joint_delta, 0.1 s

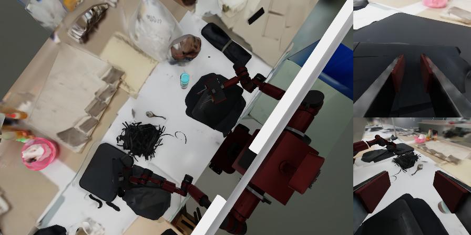R joints 138 -77 -99 -100 64 87 -23, 511 -117 330, 45 78 -43, 87 -50 0, 66. L joints -116 -80 82 -68 24 47 -37, 693 756 79, 65 50 -58, 61 -79 0, 24. Camera 551 125 1290, 2 -4 -100, -82 -57 0

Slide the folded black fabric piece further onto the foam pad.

R500500500500500500500501 L500501500506499497500499
